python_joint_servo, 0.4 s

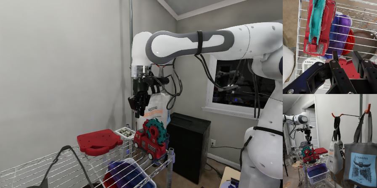R joints 9 -12 22 -107 5 98 24, 419 285 203, 2 2 -100, -12 99 2, 30. Camera 59 636 385, 70 -70 -17, -71 -71 0
arm.servo_j([0.155, -0.215, 0.389, -1.869, 0.087, 1.705, 0.424])
arm.gripper.move(0.030)

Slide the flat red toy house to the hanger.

arm.servo_j([0.186, -0.013, 0.435, -1.674, 0.030, 1.671, 0.362])
